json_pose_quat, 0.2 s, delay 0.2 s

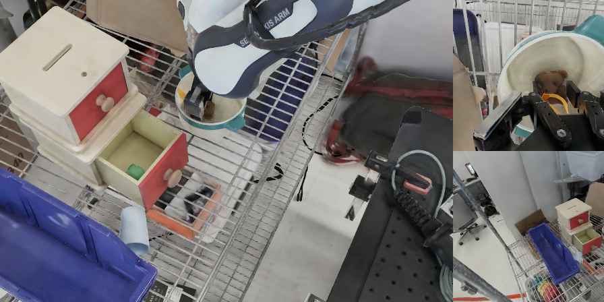R 680 -94 25, 12 10 -99, -13 99 8, 44. Camera 356 389 864, 25 -43 -87, -87 -49 0
{"arm": {"position": [0.680, -0.094, 0.025], "rotation": [0.061, -0.064, 0.995, 0.045], "gripper": 0.044}}

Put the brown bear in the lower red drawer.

{"arm": {"position": [0.680, -0.091, 0.019], "rotation": [0.063, -0.076, 0.994, 0.049], "gripper": 0.041}}
